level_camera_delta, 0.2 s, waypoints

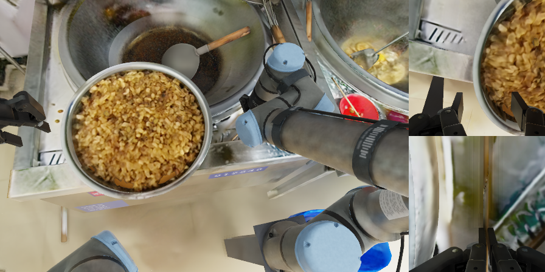R 230 723 387, 0 100 0, 75 0 -66, 5. L -294 465 196, 21 97 11, 87 -24 44, 54. Camera 755, 9 91 40, 100 -10 0

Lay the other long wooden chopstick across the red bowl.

R500482502500500500496 L500500500500500500501
